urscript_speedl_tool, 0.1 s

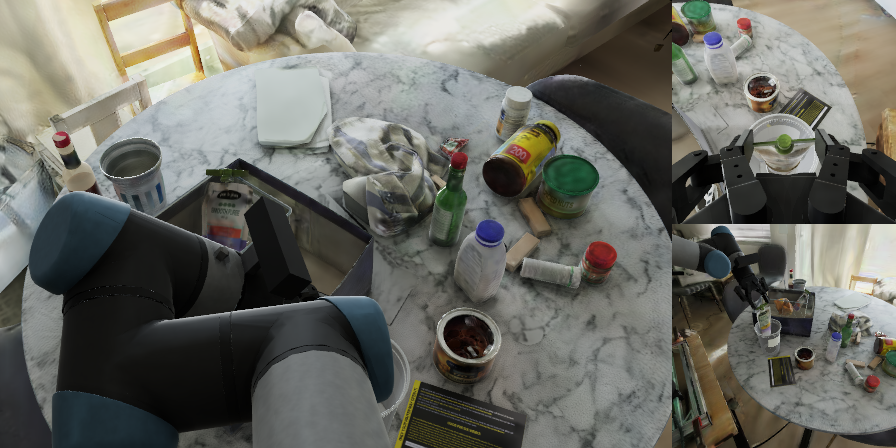R -1 560 340, 66 73 18, 31 -4 -95, 54. Camera 806, 0 76 65, 100 0 0

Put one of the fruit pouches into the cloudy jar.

speedl(in_tool([-0.039, -0.003, 0.042, 0.00, 0.00, 0.00]), a=5)
rq_move(213)
